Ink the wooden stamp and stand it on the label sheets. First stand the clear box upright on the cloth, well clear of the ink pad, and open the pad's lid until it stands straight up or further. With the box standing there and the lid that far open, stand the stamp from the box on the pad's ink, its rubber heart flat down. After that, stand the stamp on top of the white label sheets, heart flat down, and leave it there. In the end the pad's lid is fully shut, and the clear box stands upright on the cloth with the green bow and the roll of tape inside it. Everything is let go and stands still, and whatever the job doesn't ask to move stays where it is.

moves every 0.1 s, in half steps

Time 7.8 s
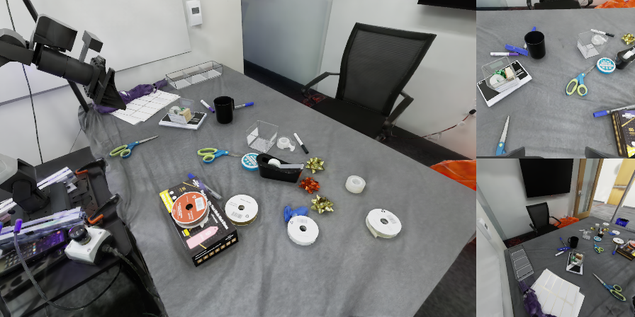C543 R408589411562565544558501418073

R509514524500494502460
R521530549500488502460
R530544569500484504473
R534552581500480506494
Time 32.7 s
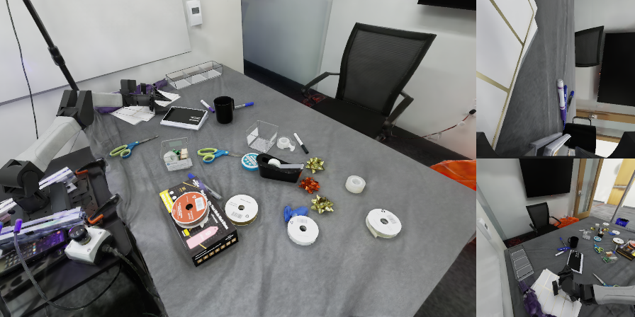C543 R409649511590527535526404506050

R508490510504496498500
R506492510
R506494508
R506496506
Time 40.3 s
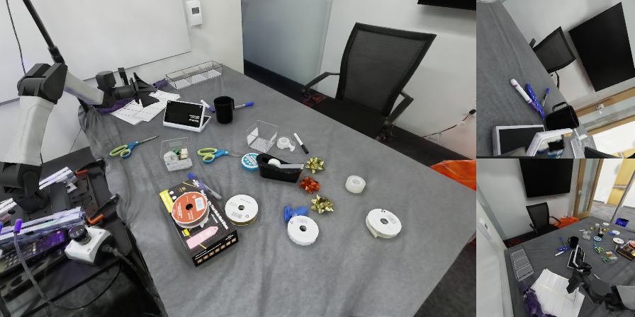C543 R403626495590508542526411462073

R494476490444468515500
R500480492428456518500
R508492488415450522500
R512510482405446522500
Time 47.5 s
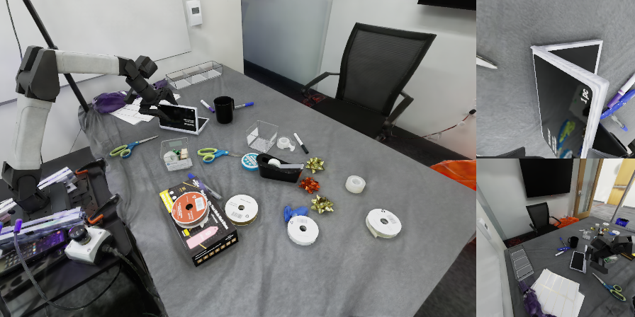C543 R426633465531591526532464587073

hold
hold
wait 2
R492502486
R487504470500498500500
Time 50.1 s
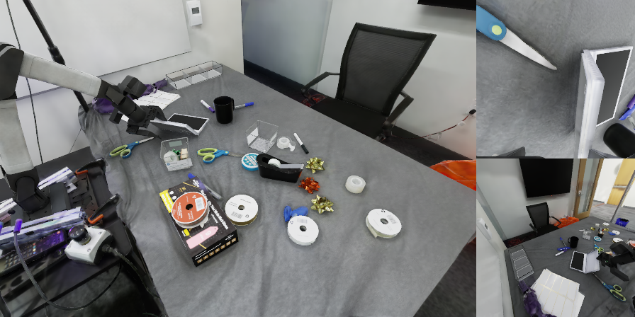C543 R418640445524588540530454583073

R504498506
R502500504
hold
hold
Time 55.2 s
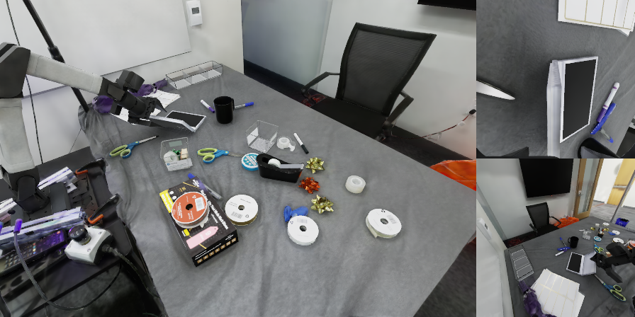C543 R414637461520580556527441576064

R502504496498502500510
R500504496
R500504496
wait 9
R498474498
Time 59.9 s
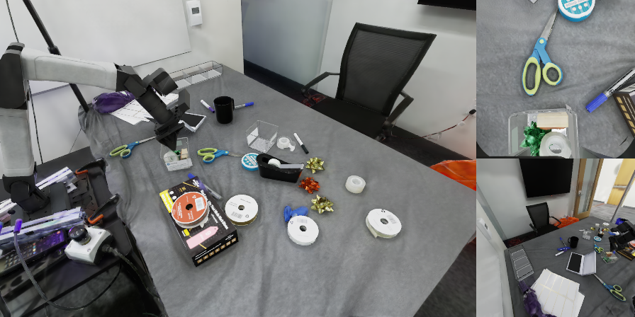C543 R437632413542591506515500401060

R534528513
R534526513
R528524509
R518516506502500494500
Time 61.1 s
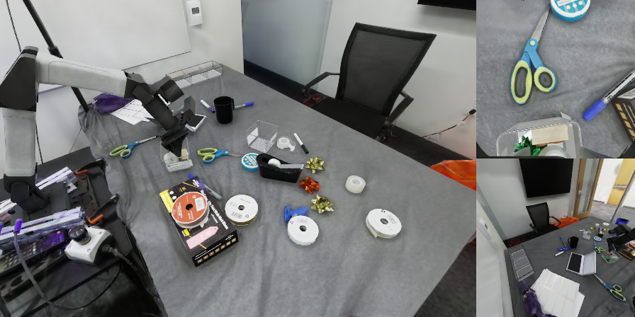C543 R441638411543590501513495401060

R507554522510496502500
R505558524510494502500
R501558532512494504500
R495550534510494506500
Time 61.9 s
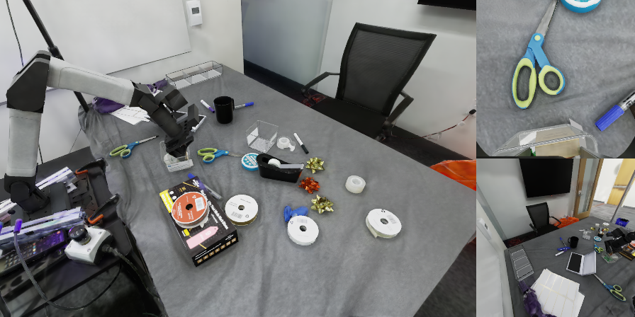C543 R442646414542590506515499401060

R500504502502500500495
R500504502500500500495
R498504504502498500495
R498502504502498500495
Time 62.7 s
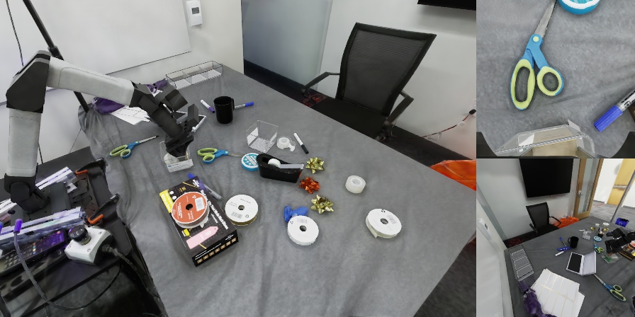C543 R442646413543590505514499401052

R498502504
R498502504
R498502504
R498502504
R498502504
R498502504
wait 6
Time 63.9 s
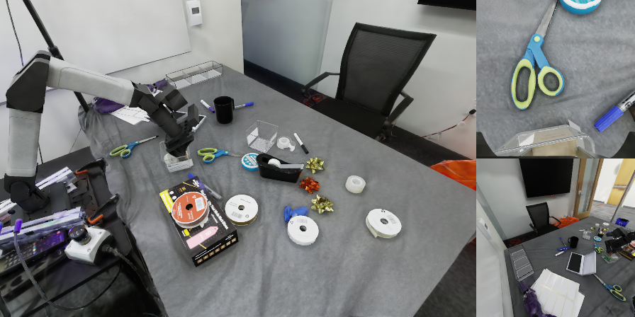C543 R442646413543590506515499401052

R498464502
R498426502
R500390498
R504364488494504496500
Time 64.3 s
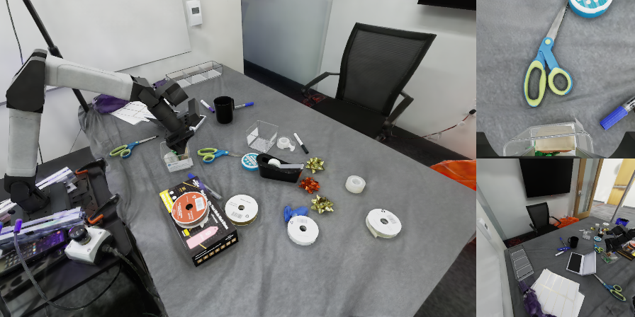C543 R442639417540591511517504402049

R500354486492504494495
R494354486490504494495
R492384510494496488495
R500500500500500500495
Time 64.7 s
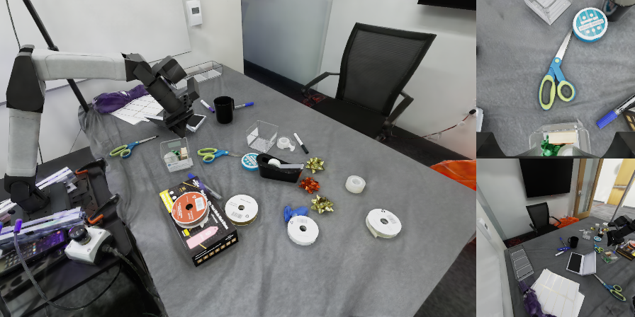C543 R445625420542590514519507402042

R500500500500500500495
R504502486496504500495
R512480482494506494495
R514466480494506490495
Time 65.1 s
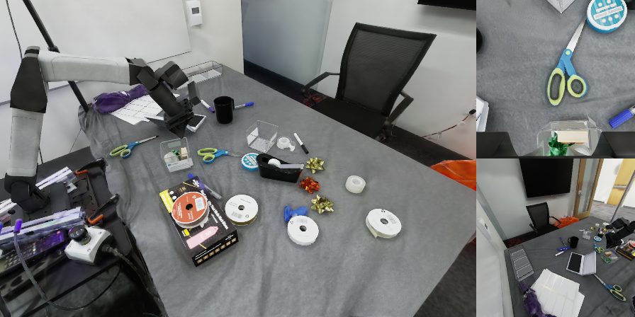C543 R442629423537591518522510403029

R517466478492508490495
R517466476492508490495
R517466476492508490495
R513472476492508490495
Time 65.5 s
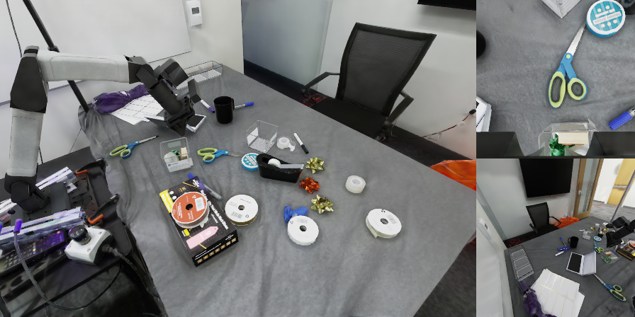C543 R444627423539591518521510403022

R507480478492506494495
R502482484494504494495
R500482490498502496495
R502482498500500496495
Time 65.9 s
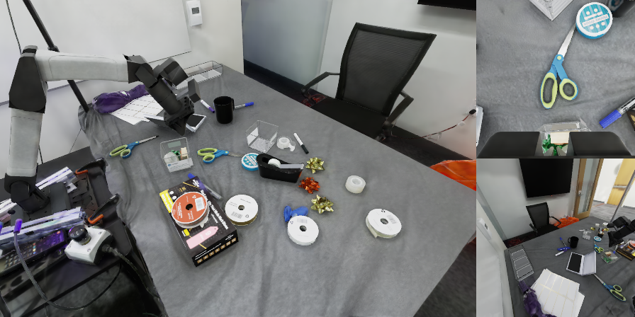C543 R444626420540590513519506402004

R500486500502500496496
R500494502500500498495
R500500502500500500495
R500506502
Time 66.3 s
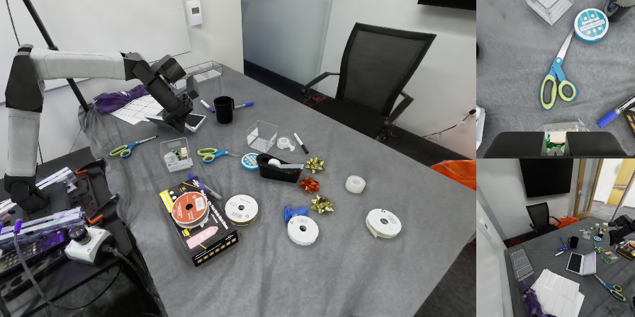C543 R445624420542590514519506402000

R498506504
R498506504
R492510486496502500540
R487512472492504498540
R483514466490506496540
R489512466492506494529
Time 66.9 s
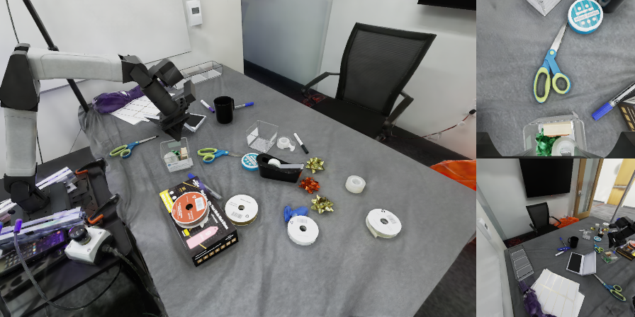C543 R441626416541591509517502402050

R499506472494506492512
R505506476496506490506
R505508478496506492500
R502508480496506492500
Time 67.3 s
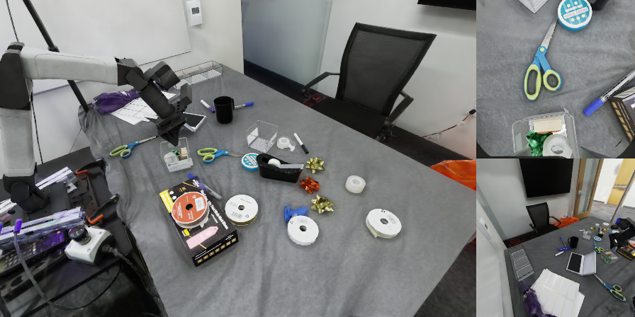C543 R440628413543590506515499401059

R502508482496506492500
R504506484496504492500
R506506488498504494500
R508506494
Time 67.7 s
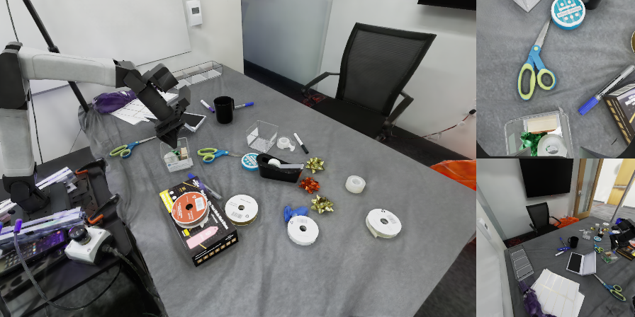C543 R440628411544590503513497401059

R506504496
R504506496
R504506496
R502504496
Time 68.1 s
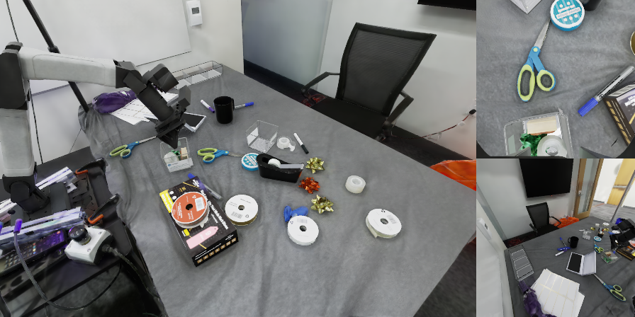C543 R440629411545589503513497401059

R502504496
R502502496
R504500498
R504498500
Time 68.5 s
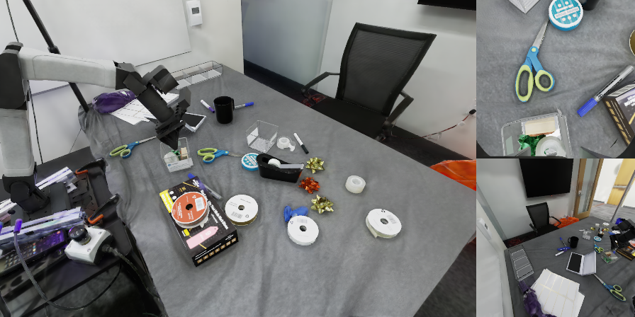C543 R440629410546589503512497401059

hold
hold
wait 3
R499510524502486506500
R501520546504474510500
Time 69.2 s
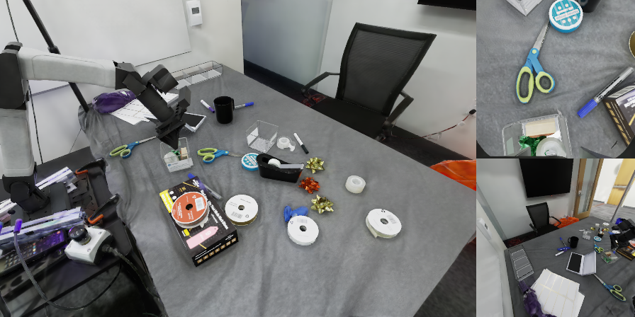C543 R441629411546589504513497401059

R501520546504474512500
R501534536502478510500
R491550522500484512500
R488560516498488510500
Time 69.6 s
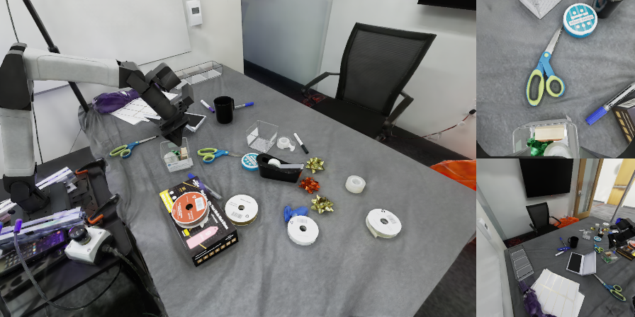C543 R442629414545589509519500402059

R490568512498490510500
R490568512498492510500
R494560514498492508500
R496552514498492506500
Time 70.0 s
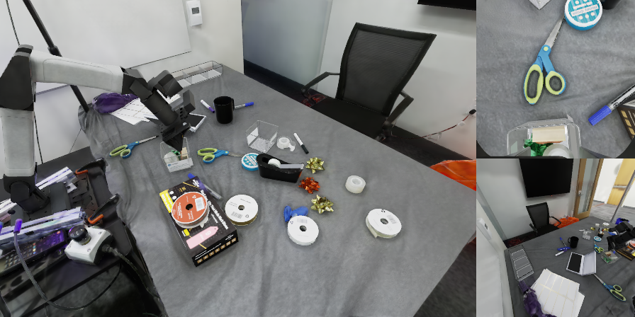C543 R442634414544589509520500402059

R496550514498492506500
R496550512498492506500
R494552512498492508500
R492552512498492508500
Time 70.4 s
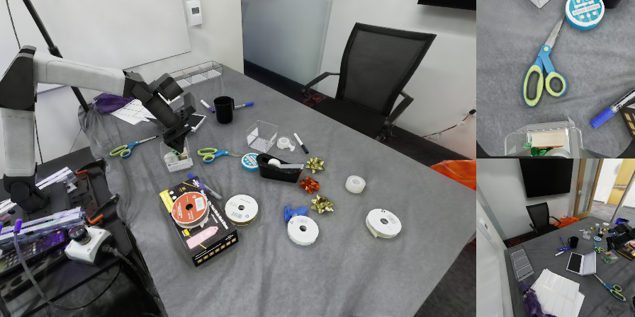C543 R442637414545589509520500402059

R492546512498492508500
R492540510498492508500
R492536510498492508500
R490536510498492508500
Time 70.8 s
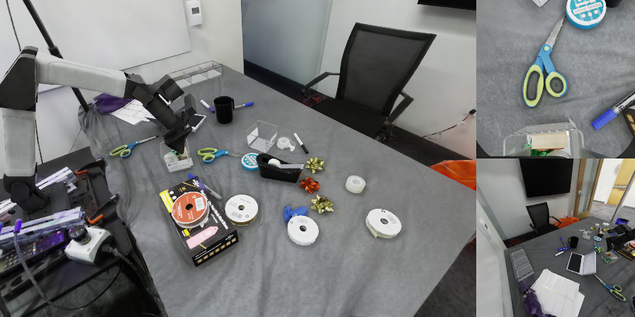C543 R442638415545589509520500402059

R490536510498494508500
R490536510496494508500
R490532508496494508500
R492520506498494506500
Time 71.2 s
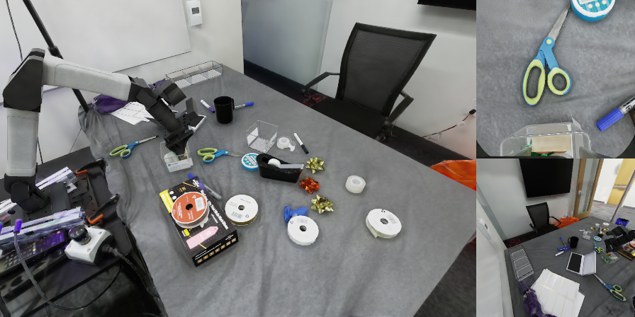C543 R441642415542590509522499402059

R496504504
R500494500
R502494498
R502494498
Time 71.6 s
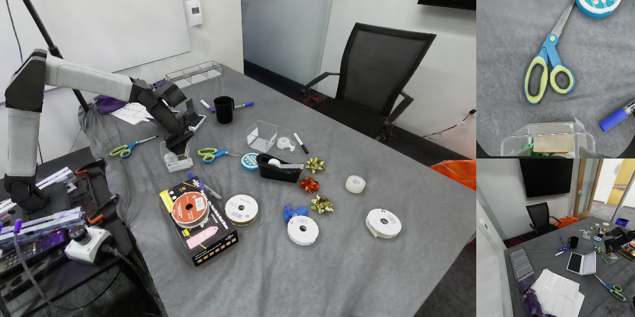C543 R441643416541591510524499403059

R502494498
R502494498
R502494498
R502494498
R502494498
R500494500
R500496502
R500498504
R502504504
R502510504
R502512504
R502518504
R502522504
R502522504
R500522502
R498524502500502500495
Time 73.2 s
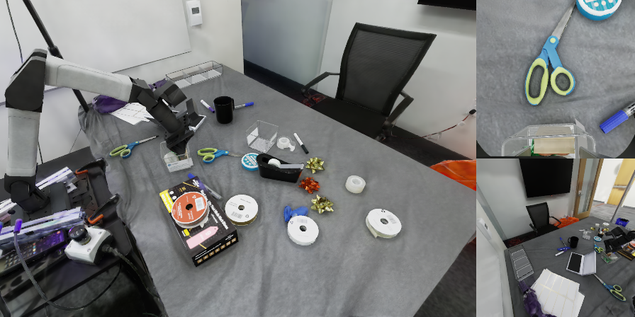C543 R441643416542590510524500403058

R496524500500502500495
R496522500500502502495
R496522500498502502495
R496518500498502502495
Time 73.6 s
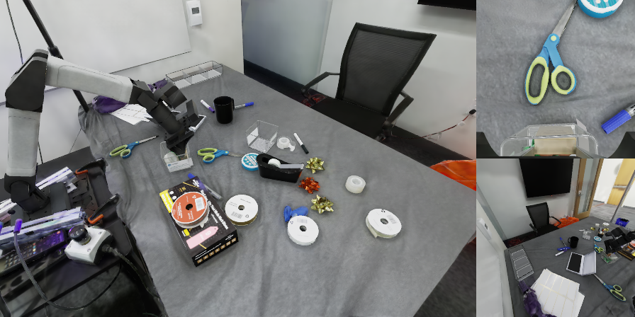C543 R441644416541591511524500403050

R498514502500502500495
R498514500500502500495
R498514500500500500495
R498512500500500502508
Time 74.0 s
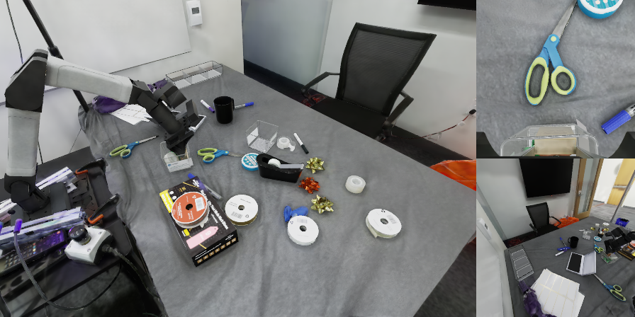C543 R441644416542590510524500403049

R498512500
R498512500
R498512500
R498512500
R498512500
R498512500
R498512500
R498512500
R498512500
R498512500
R498512500
R498512500
R498512500500500502514
R498512500500500502506
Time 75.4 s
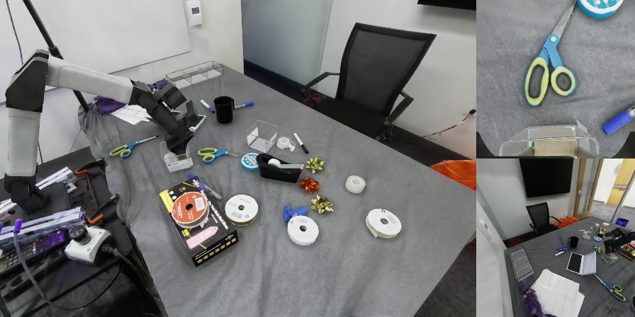C543 R441645416542590510524499403058

R496508500
R496500502502500502495
R494500504
R494498504
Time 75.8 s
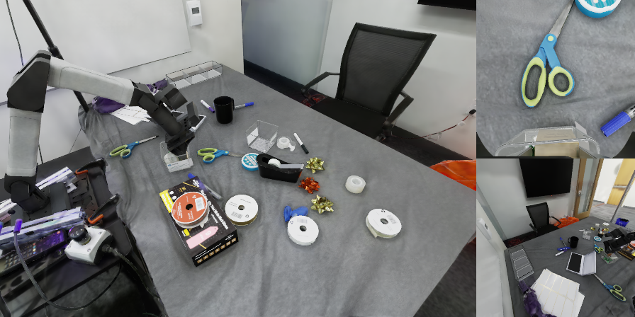C543 R442646416543590509523499403056

R494498502
R494498502
R494504502
R494510502
R496512500
R496510498
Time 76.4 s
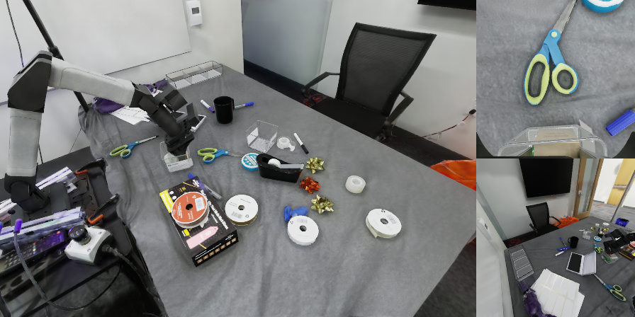C543 R440648417540591511524501403056

R502502496
R508490496
R510488494496502496500
R510488492496502494500
R510490494496502496500
R510490494496502496500
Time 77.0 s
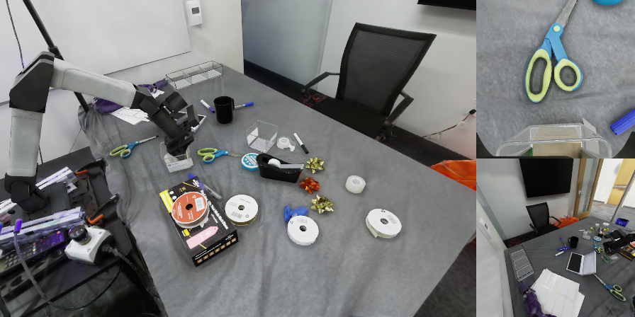C543 R439649417539591512524502403056

R510490494496502496500
R508490496
R508490498
R506490500
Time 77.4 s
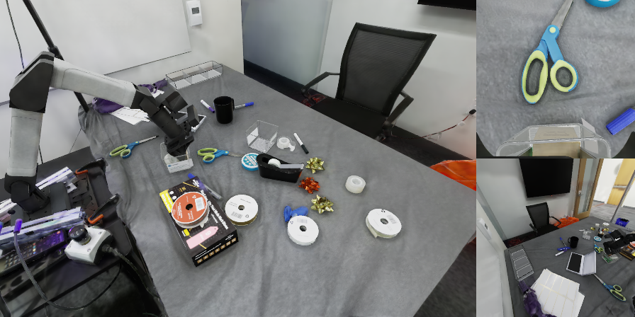C543 R440648416540591509523500403056

R506492502
R502494502
hold
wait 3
R498500502502498500495
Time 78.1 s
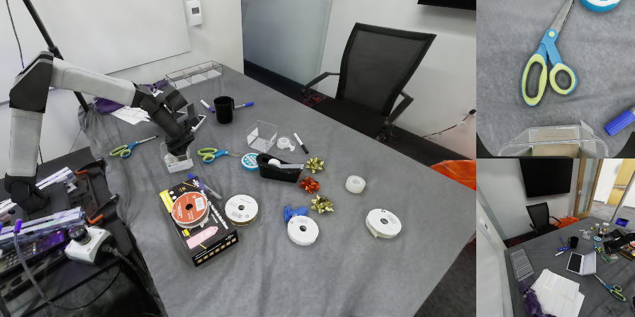C543 R441647416541591509523499403056

R498500502502498500495
R498500502502498500495
R498500500500498500495
R500500500500498500495
